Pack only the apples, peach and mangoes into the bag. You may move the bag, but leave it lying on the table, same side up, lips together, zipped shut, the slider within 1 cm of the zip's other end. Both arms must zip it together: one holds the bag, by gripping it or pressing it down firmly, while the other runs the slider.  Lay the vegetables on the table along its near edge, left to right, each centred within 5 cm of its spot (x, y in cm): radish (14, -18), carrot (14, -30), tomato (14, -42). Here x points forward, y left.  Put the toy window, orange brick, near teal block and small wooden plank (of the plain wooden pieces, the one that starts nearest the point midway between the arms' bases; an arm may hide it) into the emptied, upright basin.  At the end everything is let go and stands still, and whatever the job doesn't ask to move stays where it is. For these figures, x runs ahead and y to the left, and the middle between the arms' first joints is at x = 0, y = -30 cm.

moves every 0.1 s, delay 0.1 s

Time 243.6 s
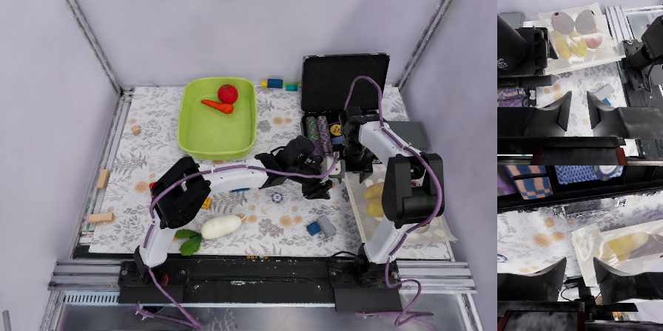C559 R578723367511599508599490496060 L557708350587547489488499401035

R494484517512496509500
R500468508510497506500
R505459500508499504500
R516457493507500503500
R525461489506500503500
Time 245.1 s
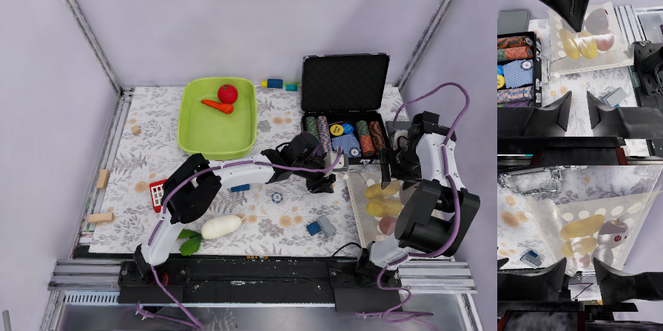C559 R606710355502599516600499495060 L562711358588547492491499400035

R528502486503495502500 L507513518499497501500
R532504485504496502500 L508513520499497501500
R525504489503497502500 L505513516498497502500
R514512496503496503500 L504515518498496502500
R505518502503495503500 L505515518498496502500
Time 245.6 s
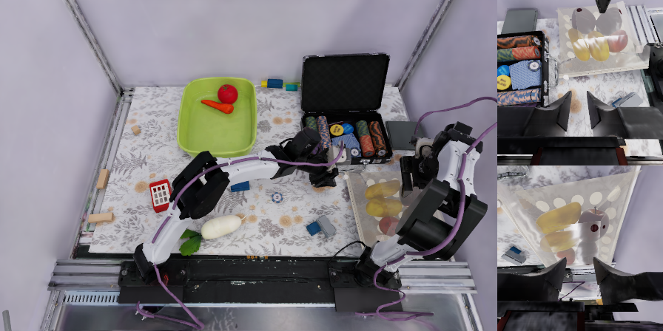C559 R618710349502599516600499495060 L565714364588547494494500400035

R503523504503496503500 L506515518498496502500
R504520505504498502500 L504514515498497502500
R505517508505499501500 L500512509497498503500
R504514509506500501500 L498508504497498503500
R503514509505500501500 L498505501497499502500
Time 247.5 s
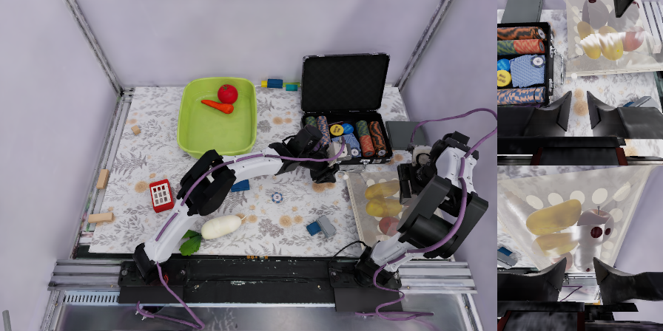C559 R619717347500599516600500499060 L567719370587548497498497400035

R503517508504500502500 L521514507501495500500
R503517508504500502500 L519516508500494500500
R503517508504500502500 L516514504500495501500
R503517508504500502500 L515508499501496500500
R503517508504500502500 L515502497502497499500
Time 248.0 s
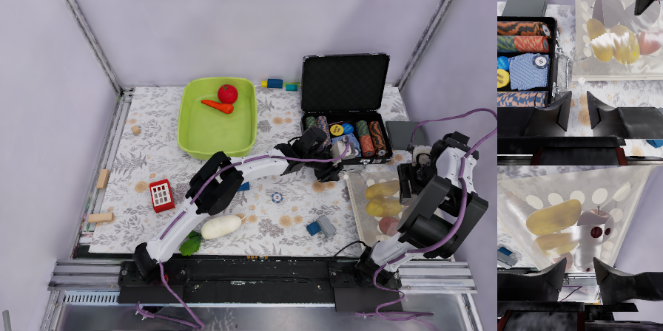C559 R619717347500599516600500499060 L571725374587549501503497400035

R503517508504500502500 L514500496
R503517508504500502500 L514502497
R503517508504500502500 L513503498
R503517508504500502500 L512505497
R503517508504500502500 L509505496
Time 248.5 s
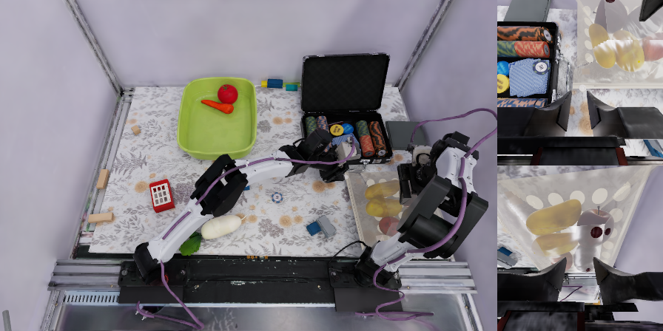C559 R619717347500599516600500499060 L576725375588548503505498400035

R503517508504500502500 L507504495
R503517508504500502500 L505502494
R503517508504500502500 L503501495
R503517508504500502500 L503500495
R503517508504500502500 L503500495
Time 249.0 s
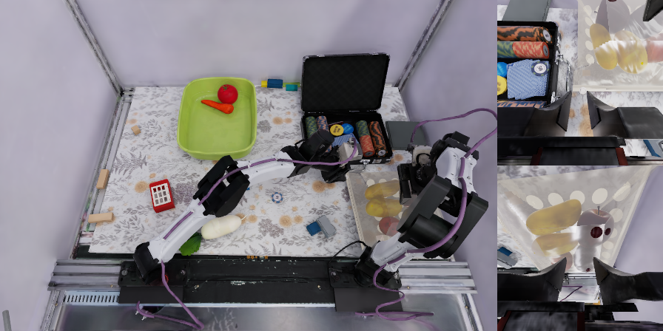C559 R619717347500599516600500499060 L577726375588548504505498400035

R503517508504500502500 L503500495
R503517508504500502500 L502500497
R503517508504500502500 L501500498
R503517508504500502500 L501500498
R503517508504500502500 L501500498
R503517508504500502500 L501499498
R503517508504500502500 L501500498
R503517508504500502500 L501500498
R503517508504500502500 L501499498
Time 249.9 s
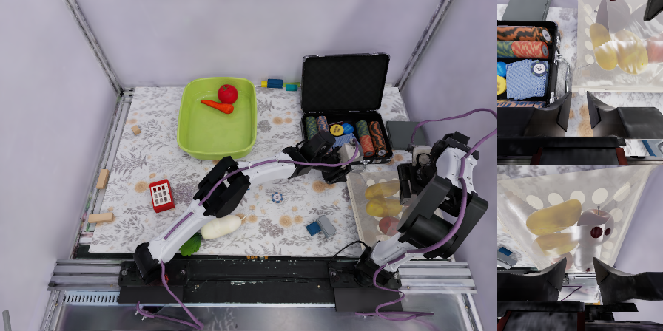C559 R619717347500599516600500499060 L577727375587548505506499400035

R503517508504500502500 L501500498
R503517508504500502500 L501500498
R503517508504500502500
R503517508504500502500 L501500498
R503517508504500502500 L501500498
R503517508504500502500 L501499498
R503517508504500502500 L501500498
R503517508504500502500
R503517508504500502500
R503517508504500502500
R503517508504500502500
R503517508504500502500 L502499496499501500473
R503517508504500502500 L503499494499501500473
R502517508503500502500 L503498495500500500480
R501517508503500502500 L500499502500499500494
R501517508503500502500 L500499503500499500494
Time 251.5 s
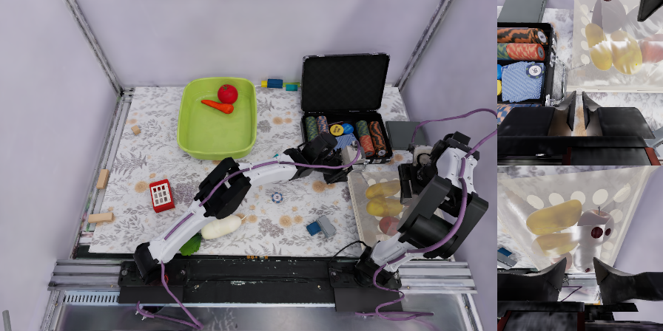C559 R619717347500599516600500498060 L579727372587548503505498400015

R501517508503500502500 L500499503500499500494
R501517508503500502500 L500499503
R501517508503500502500 L500499503
R501517508503500502500 L500499503
R501517508503500502500 L500499503
R501517508503500502500 L500499503
R501517508503500502500 L500499503
R501517508503500502500 L500499503
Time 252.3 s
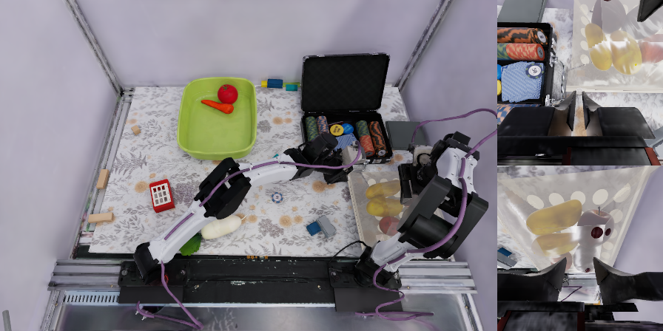C559 R619717347500599516600500498060 L579727372587549503505498400015

R501517508503500502500 L500499503
R501517508503500502500 L500499503
R501517508503500502500 L500499502
R501517508503500502500 L499499502
R501517508503500502500 L499499502
R501517508503500502500 L500499502
R501517508503500502500 L500499502
R501517508503500502500 L500499502
R501517508503500502500
R501517508503500502500
R501517508503500502500 L500499502
R501517508503500502500
R501517508503500502500
R501517508503500502500
R501517508503500502500 L500499497
R501517508503500502500 L500499492
R501517508503500502500 L500499485
R501517508503500502500 L500498477
R500517508503500502500 L500497469
R500517508503500502500 L500497461
R500517508503500502500 L500497455499503503490
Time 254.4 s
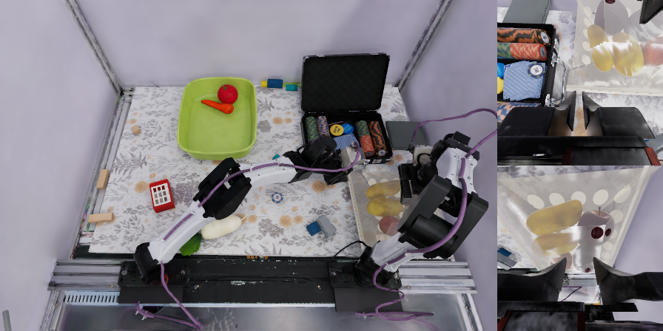C559 R620717347501599517600500498060 L579727372588546508509500400015

R500517508503500502500 L500497447498505503490
R500517508503500502500 L501497441498506503490
R500517508503500503500 L501497436497508503490
R499518508503500503500 L503497430497510503490
R499518509504500503500 L504497426497512503490
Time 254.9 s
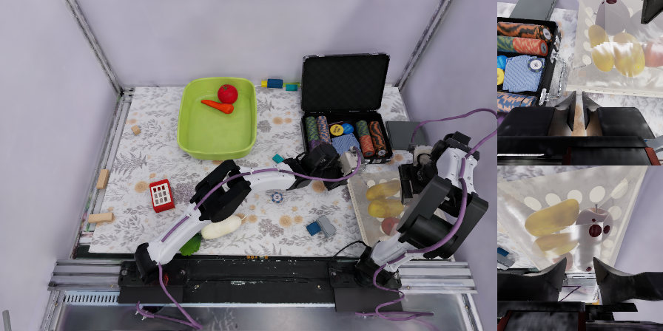C559 R620717347502599516600498499059 L577727369587546516517501402015

R498518510504501504500 L505497421497514503490
R497518510504501504500 L505497425497516503490
R496518511505501504500 L506497421497517502490
R496518512505501505500 L507498425496518502490
R496518512505501505500 L507497428496519502490
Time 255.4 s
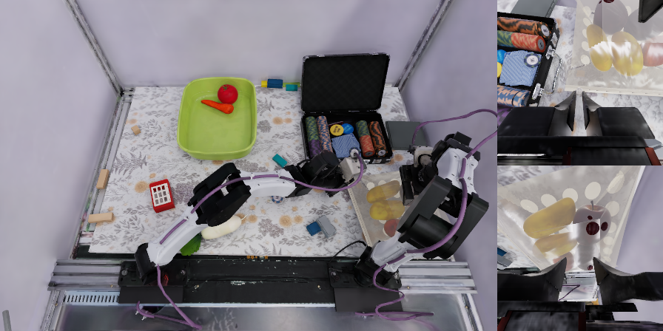C559 R621717346503599515600497499059 L577727365586547521523502403015

R495518513505501505500 L507497423496520502490
R494518513505500505500 L507497424496520502490
R495518513506500505500 L506497426496520502490
R495518513506501506500 L506497429496521502490
R495518514506501506500 L506497422496521502490
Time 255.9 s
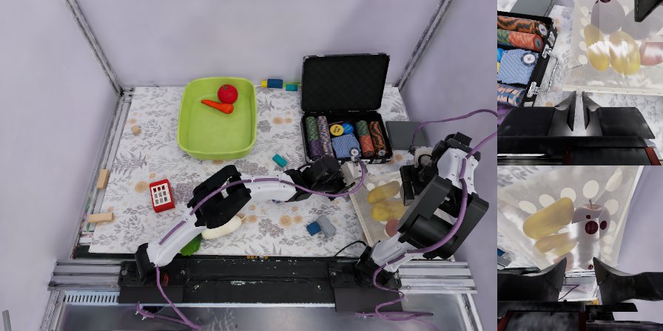C559 R621717346504599514600496499059 L577727362586547523524502403015

R494518514506501506500 L506497425496521502490
R493518514506500506500 L504497425496520502490
R494518514506501506500 L501497430496517502490
R493518514506501506500 L496498441497513502490
R493518513506501506500 L494498448497511502490
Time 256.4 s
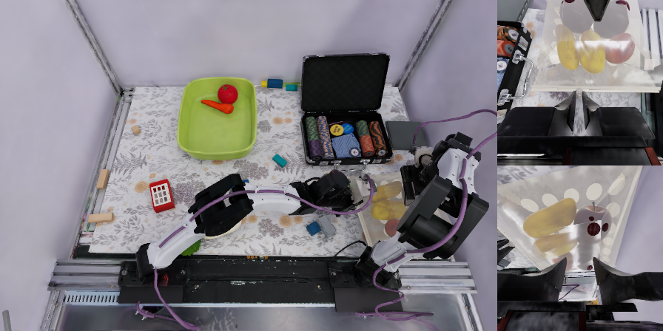C559 R622717346504599514600496499059 L581727346587547513515501401015

R493518514506501506500 L493498452498510502490
R493518513506501506500 L492498456499508503490
R493518513506501506500 L491498460499507503490
R493518513506501506500 L490499465499506503490
R493518513506501506500 L489499469500505503490
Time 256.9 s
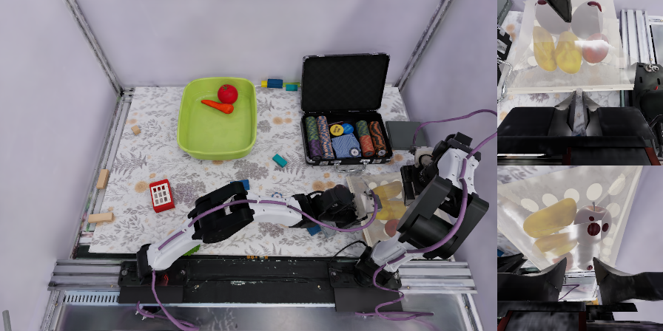C559 R622717346504599514600496499059 L583727334588546508510499400015

R493518513506501506500 L489499476500505503490
R493518513506501506500 L488499480500504504490
R493518513506501506500 L488499482500504504490
R493518514506501506500 L487499482500503504490
R493518513506501506500 L487500480500503505490
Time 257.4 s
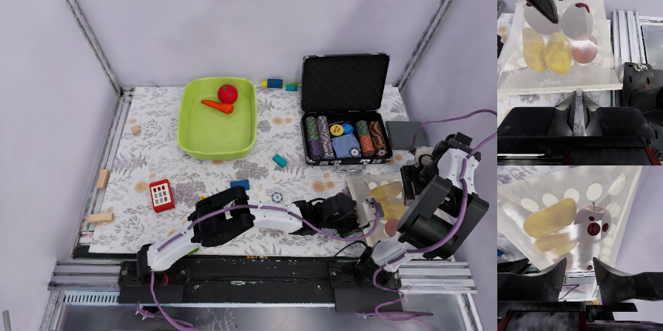C559 R622717346504599514600496499059 L583727329589545507508499400015

R493518513506501506500 L487500479500503505490
R493518513506501506500 L487500483500503505490
R493518513506501506500 L486500487500503505490
R493518514506501506500 L486500490500503505490
R493518513506501506500 L486500491500503505490
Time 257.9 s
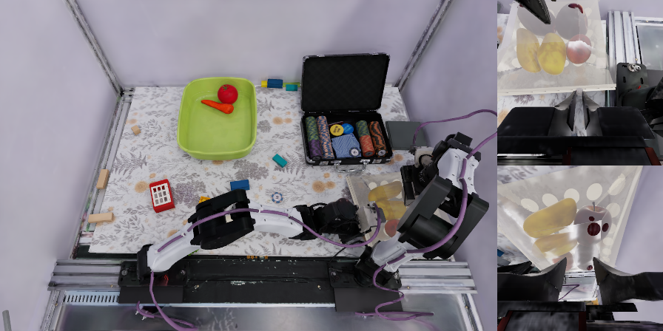C559 R622717346504599514600496499059 L584727326589545507508499400015

R493518513506501506500 L486499492500503505490
R493518513506501506500 L486500492500503505490
R494518513506501506500 L487500492500503505490
R496518513505501505500 L490500495500502505490
R498517512504501503500 L493501498500501504490
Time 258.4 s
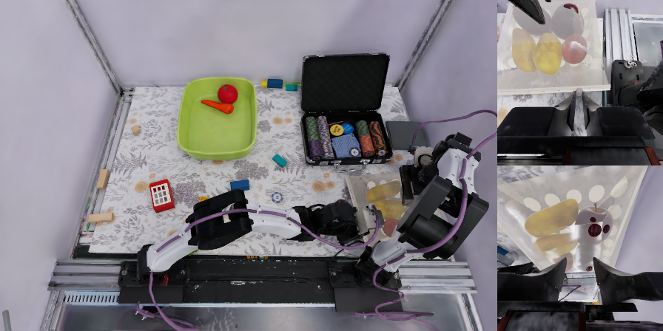C559 R620717346501599516600499499059 L582727324589546505506499400015

R500517511504501502500 L495501500
R501517511504500502500 L497501502
R501517510503500501500 L498501503
R501517511503499501500 L499501503
R501517511503499501500 L499501503
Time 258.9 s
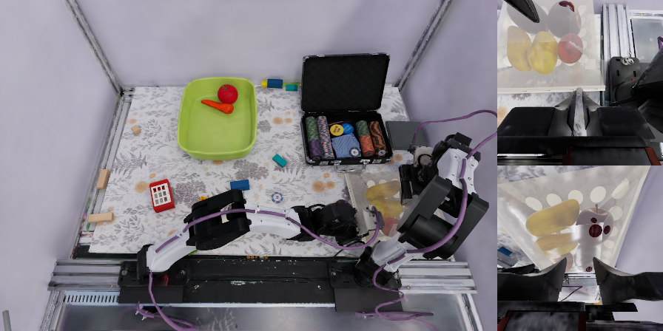C559 R619717346500599516600501498059 L581726323588548504505499400015

R502517510503499501500 L499501503500499501540
R502517510503499501500 L499501503500499500540
R502517510503499501500 L500500503501499500540
R502517510503499501500 L505495504501500497519
R502517510503499501500 L507492504501500495514
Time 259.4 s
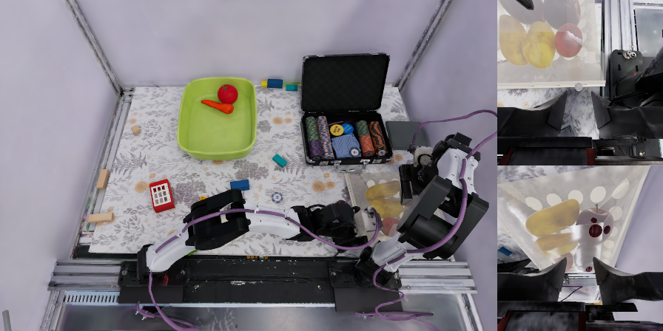C559 R619717346500599516600501498059 L578729322585552503505498400058

R502517510503499501500 L508492503501500495508
R502517510503499501500 L508492499501501495500
R502517510503499501500 L508493499501501496500
R502517510503499501500 L506495499501501497500
R502517510503499501500 L504497498
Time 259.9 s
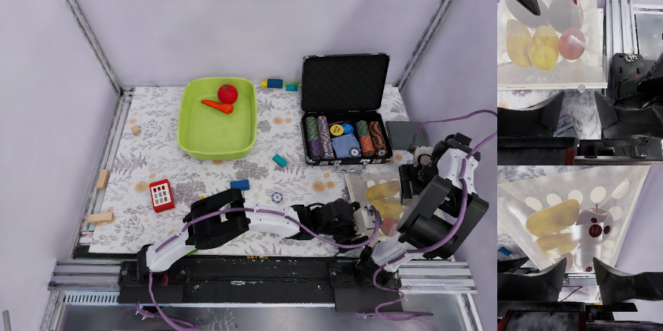C559 R619717346500599516600501498059 L579727324586550504506499400069

R502517510503499501500 L503498498
R502517510503499501500 L503499498
R502517510503499501500 L502500499
R502517510503499501500 L502500499
R502517510503499501500
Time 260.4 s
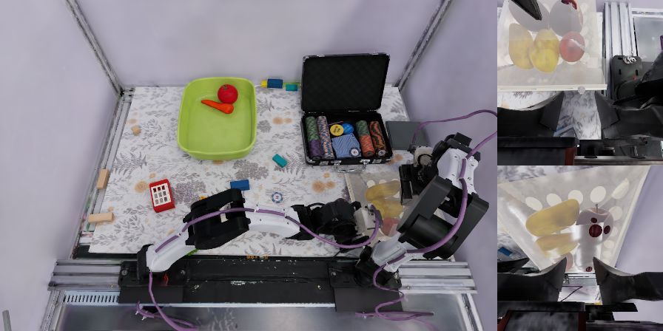C559 R619717346500599516600501498059 L580726324587549504506499400069

R502517510503499501500 L500502499
R502517510503499501500 L500504499
R502517510503499501500 L499504499
R502517510503499501500 L499504499
R502517510503499501500 L499504499
R502517510503499501500 L499504499
R502517510503499501500 L499504499
R502517510503499501500 L499504499
R502517510503499501500 L499504499
R502517510503499501500 L499504499
R502517510503499501500 L499504499
R502517510503499501500 L499504499
R502517510503499501500 L499504499
R502517510503499501500 L499504499
R502517510503499501500 L499504499
R502517510503499501500 L499504499
R502517510503499501500 L499503499
R502517510503499501500 L499503499
R502517510503499501500 L499503499
R502517513503499501500 L496500504500500501480
R502517516503499501500 L492497509500500500480
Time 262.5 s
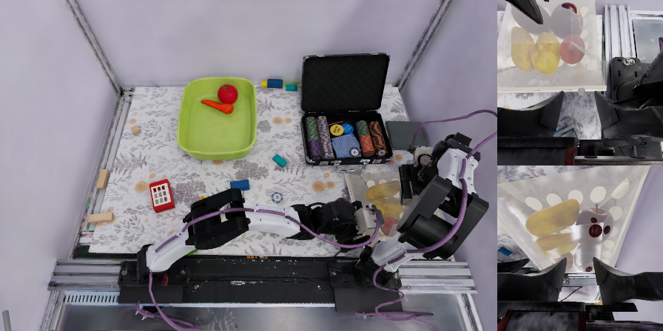C559 R619717346500599516600501498059 L580726324588548504505499400067

R502517519503500501500 L487494515500496500485
R502517521504500501500 L483492523500492500500
R502517524504500501500 L483492530500491500500
R502516527505500502500 L487486536501491498500
R502516529506500502500 L493478542501491496500
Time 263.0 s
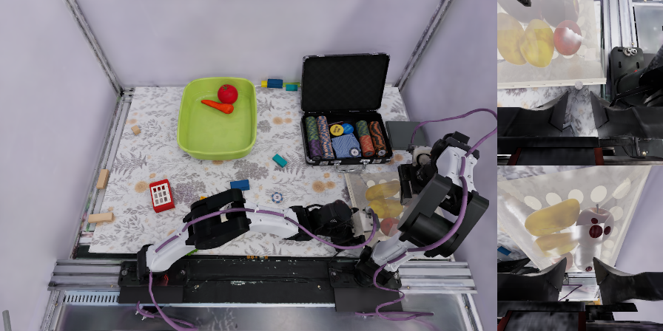C559 R619717346500599513600500498059 L577730323585552502503498400050

R502516530507500502500 L495478541501492495500
R502516532509501501500 L496478535501494495500
R502516532510501501500 L498478525501496495500
R502516533510501501500 L500478521502497495500
R503516534511501502500 L500478520502497495500
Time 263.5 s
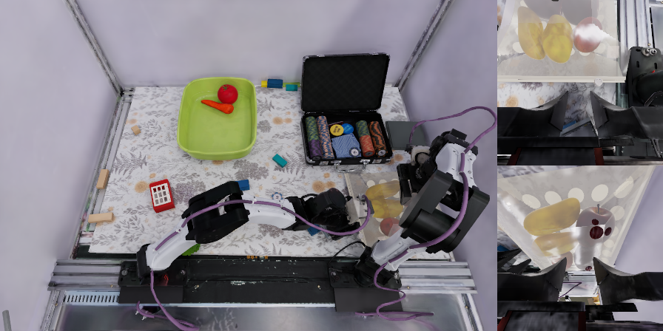C559 R619717347500600510600500499059 L575730332585552505508497400050

R503516535511501502500 L501479523502497495500
R503516535511501502500 L501479526502496496500
R503515536512501501500 L501479528502496496500
R503515536512501501500 L501481525502496496500
R503515536512501501500 L499485520501496497500
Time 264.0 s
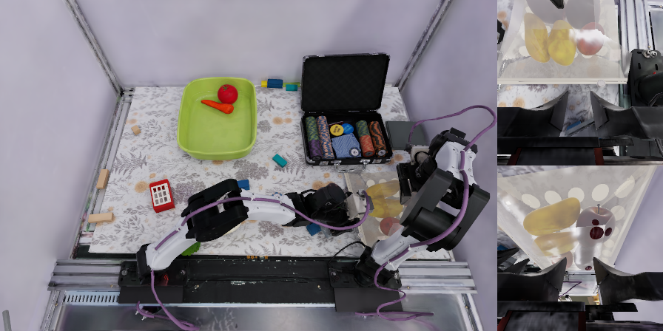C559 R619717347500600508600500499059 L576728335586550505507498400050

R503515536512501501500 L498489516501496498500
R503515535512501501500 L498489514501496498500
R503515534512501501500 L498489515501496498500
R503515534512501501500 L498489515501496498500
R503515534512501501500 L499489514501496498500
